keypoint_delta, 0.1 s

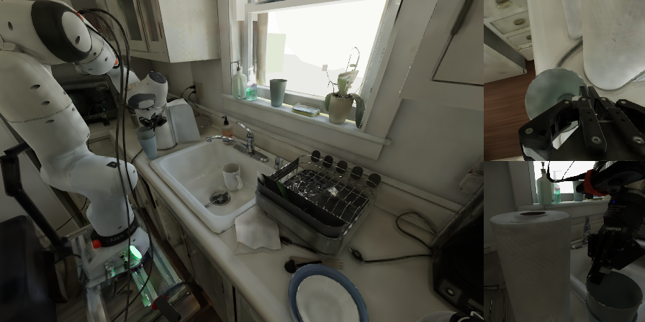R -487 413 974, -43 81 39, 83 19 52, 5. Camera 576, -1 54 84, 100 1 0

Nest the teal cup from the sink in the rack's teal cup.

R499516497506500508498497503
